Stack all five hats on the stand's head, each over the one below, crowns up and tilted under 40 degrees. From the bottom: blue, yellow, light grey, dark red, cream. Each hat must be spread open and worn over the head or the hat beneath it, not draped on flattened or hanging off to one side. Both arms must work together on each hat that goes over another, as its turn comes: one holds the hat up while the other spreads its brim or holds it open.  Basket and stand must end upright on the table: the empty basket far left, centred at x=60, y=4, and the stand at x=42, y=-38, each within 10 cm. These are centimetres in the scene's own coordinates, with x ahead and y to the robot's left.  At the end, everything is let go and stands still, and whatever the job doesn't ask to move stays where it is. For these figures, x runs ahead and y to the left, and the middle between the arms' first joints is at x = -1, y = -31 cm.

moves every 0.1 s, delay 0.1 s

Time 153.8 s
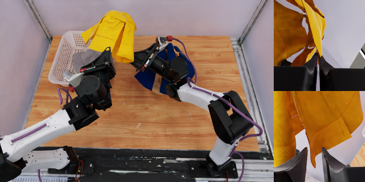C560 R489649382416469544487591540027 L476630372482495598485401492002

R500498499500500500473
R500499500500500500483
R501498500
R502498500
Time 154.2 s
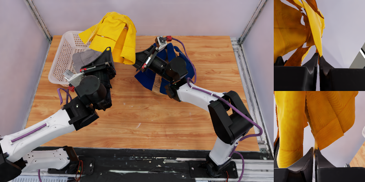C560 R488649382416469544488591540005 L477630372482495598485401492002

hold
R501498499
hold
R500498499
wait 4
R503497500503499499496 L498491499498500502499
R505494500505498497496 L496482499496501503499
R507492500507497495496 L493473498495502505499
R509490501509497493496 L491465498494502505499
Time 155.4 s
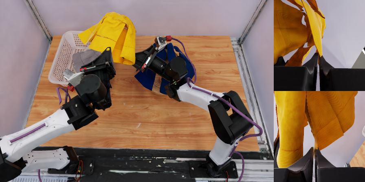C560 R488649382415469543488591540005 L476629372482496598488401494002

R509493500508498494496 L493476499495502504499
R509495499508498493496 L494480499495502504499
R508495497508498493496 L495484500495502504499
R509493497508498493496 L495480500496501503499
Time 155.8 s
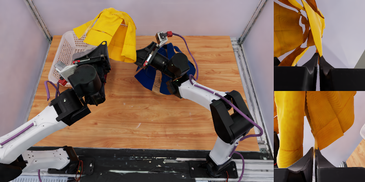C560 R489647383413471540491589545005 L474622371484501599494400500002

R509492497508498495496 L496481499497501501499
R508492496507498495496 L496483499
R508494496507498496496 L496485499498501500499
R508494496507498496496 L495483500498501500499
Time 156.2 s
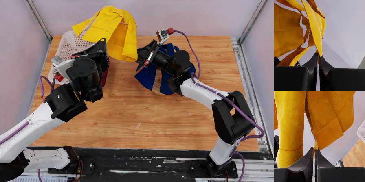C560 R490646383412472538493588547005 L474619371485504599496400503002

R508493497507498496496 L495481499498502500499
R508492496507498496496 L494481499
R508492496507498495496 L495483498499501500499
R508494496506499496496 L495486499
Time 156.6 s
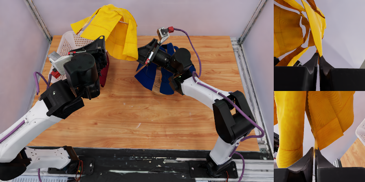C560 R491646384411473537495587550005 L473616371486506599498400506002

R507495495505499497496 L496488499
R507495495505499498496 L496489499
R506496495504499498496 L496489499
R506496495504499498496 L496489499
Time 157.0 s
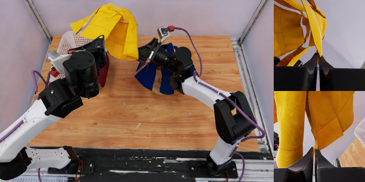C560 R491645384411474536496586551005 L473615371487507599499400507002

R506496496504499498496 L496489499
R504496496503499499496 L495490499
R502498497 L495493500
R500499498 L495496501
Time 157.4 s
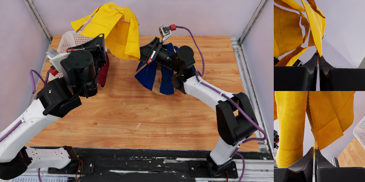C560 R493644383410475536497585553005 L474613371488507599498400506002

L495498501
L495499501
L495499501
L495499501
L496499501
L496499500
L496499500
L496499500
L496499500
L496499500
L496499500
L496499500
L496499500
L497499500
L497499500
L497500500
L497500500
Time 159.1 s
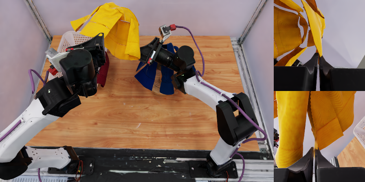C560 R493644383410475535497585553005 L473612371488506599497400506002

L497500500
L497500500
L497500500
L498500500
L498501500
L498501500
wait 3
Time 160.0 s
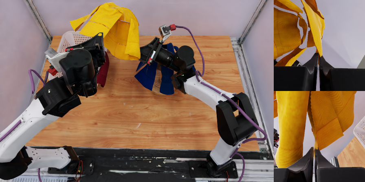C560 R493644383410475535497585553005 L473612371487506599497400506002

hold
R507494498504503493496 L498499501499504495499
R515489498506507486496 L497497501499508489499
R521484497509510479496 L496496502499512484499
R527474495511512476496 L499494501500517481499
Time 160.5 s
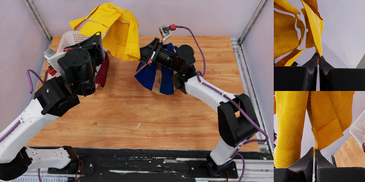C560 R493645383409480537504584554005 L471612372487507599492400506002

R528471494513512474496 L503496502500519480499
R527477494511512472496 L507502504499520481499
R529486495509512471495 L515511508498522482499
R531492495507512470495 L522517511498523483499
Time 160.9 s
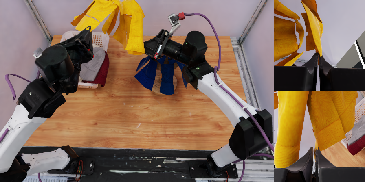C560 R500635382411493545526572564006 L465607371498504600473404504002

R538496493506512469495 L532521513499525483499
R544496490506512469495 L539521513501526483499
R551497487505512470495 L549525512507525484499
R555499485504513471495 L556528511512524485499
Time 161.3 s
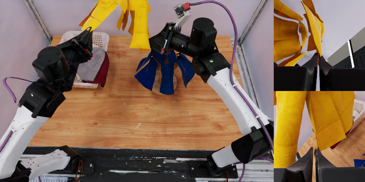C560 R510631384419512557554554565006 L467611375513501599457410506002

R542503484501509478495 L549522507510520489499
R540503482500508479495 L551520506512516489499
R541501480500508479495 L553519506514513489499
R535500482499507482495 L550520504512512491499
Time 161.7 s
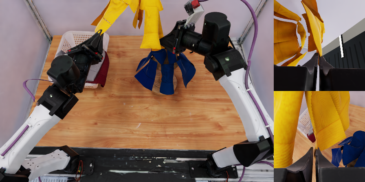C560 R522629383428523566569538562006 L475617378519488597447415499002

R539503482499508481495 L551522506513510489499
R538506480498508481495 L548522506514507487499
R533505480497507483495 L544523503512507489499
R535506479498507483495 L548528503511507488499
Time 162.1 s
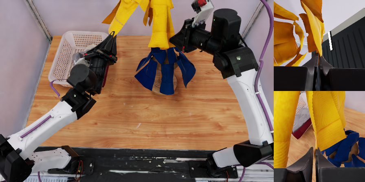C560 R531629384438529573578526557006 L484622382517475595437422492002

R535507477498507483495 L544527503512506487499
R529508477498505485495 L540526501510506489499
R527516478498505486495 L540537501509507492499
R523524478499503488495 L533540499508507493499
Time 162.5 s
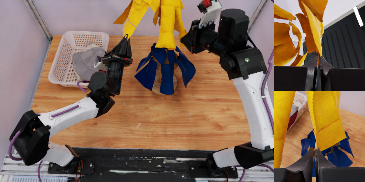C560 R540629384450534580586511549006 L494629385512463592426435483002

R516524478498501491495 L527534498506507497499
R512532482498499493495 L525542498504507501499
R505531486500497496495 L518541497503507503499
R502536487500496497495 L517543498502507504499
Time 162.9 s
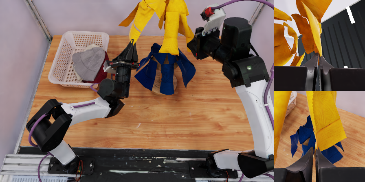C560 R545636382456534583589504546006 L497635385510456589421442480002

R500528488498496497495 L519537499501507506499
R498522488499495498495 L519532498500507507499
R497518488499495498495 L518528498499507508499
R497524487498495498495 L518531498498507509499
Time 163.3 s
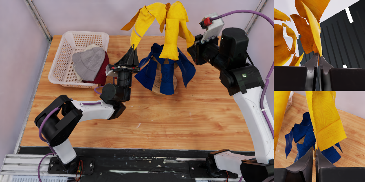C560 R547641383456531584589501546006 L498641385510455589421443480002

R497524487496495498495 L519533499497507510499
R496523487495495498495 L520532500497507510499
R496522487495495498495 L520531500497507509499
R496523486495494498495 L520530500497507509499
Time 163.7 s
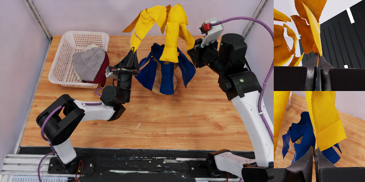C560 R547644383457529585589500545006 L498644385510456589422441480002

R496524486495494498495 L520531500497508510499
R496521486495494498495 L519529499497508509499
R494518486494494498495 L519527499497508509499
R493515486494494498495 L519524499498507508499
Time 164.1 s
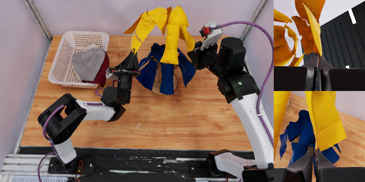C560 R548647383457528586589499545006 L498647385511457590422440481002

R493515485494494498495 L519522499498508508499
R493516485493494498495 L518522499498507508499
R493516485493494498495 L519521499498507508499
R494515486493494498495 L518520499498507508499
